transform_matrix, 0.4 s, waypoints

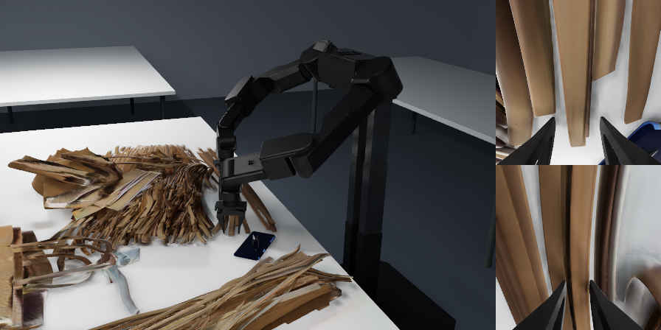R 372 -243 23, 2 11 -99, 99 -13 0, 25. L 480 134 13, 3 10 -99, -93 37 1, 45. Camera 982 1691 839, -32 -88 -34, -94 34 0
right matrix: 0.133 0.991 0.015 0.372 0.985 -0.134 0.113 -0.243 0.114 0.000 -0.994 0.023; gripper: 0.025
left matrix: -0.368 -0.929 0.033 0.480 -0.924 0.369 0.104 0.134 -0.109 0.008 -0.994 0.013; gripper: 0.045

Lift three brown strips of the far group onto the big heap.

right matrix: 0.132 0.991 0.016 0.373 0.984 -0.133 0.121 -0.243 0.123 0.000 -0.992 0.014; gripper: 0.026
left matrix: -0.365 -0.930 0.031 0.479 -0.925 0.366 0.104 0.133 -0.109 0.009 -0.994 0.009; gripper: 0.046
